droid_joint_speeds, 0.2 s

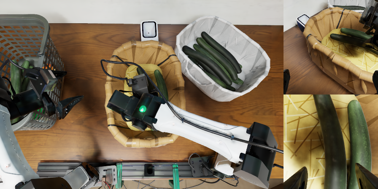R joints 58 101 82 -60 36 45, 273 7 174, 58 -19 -79, 10 -95 31, 52. L joints 32 83 78 -85 66 89, 280 247 306, 49 -77 -41, -84 -54 0, 96. Camera 67 56 789, 33 -4 -94, -9 -100 2

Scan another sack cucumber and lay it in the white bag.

[-0.10, 0.07, -0.09, 0.20, -0.02, -0.13, 0.47, 0.00, 0.00, 0.00, 0.00, 0.00, 0.00, 0.00]
